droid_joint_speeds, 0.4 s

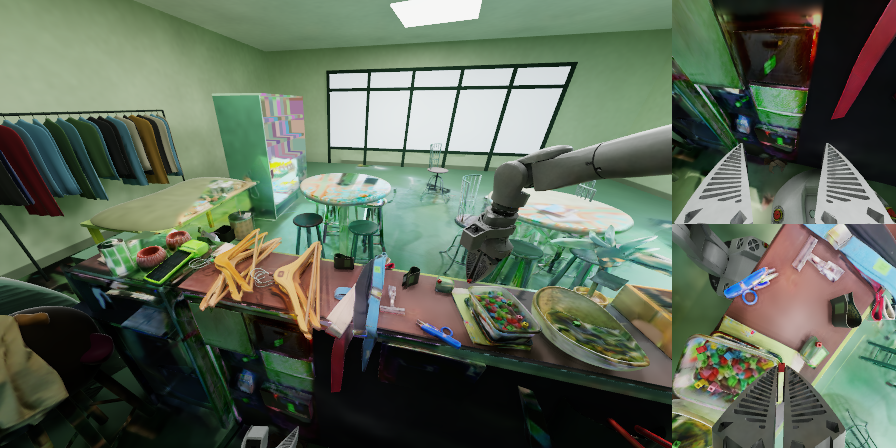R joints 48 -51 -144 -74 21 9 60, 458 -398 116, 10 0 -99, 93 34 9, 9. L joints 111 0 4 -96 1 6 3, 213 204 -232, 76 0 -65, -1 -100 -1, 119. Base. Camera -106 27 597, 89 0 -46, 0 -100 0

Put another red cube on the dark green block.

[-0.39, 0.45, 0.26, 0.55, 0.31, -0.34, 0.00, 1.00, 0.00, 0.00, 0.00, 0.00, 0.00, 0.00, 0.00, 0.01, 0.000, 0.000, 0.000]
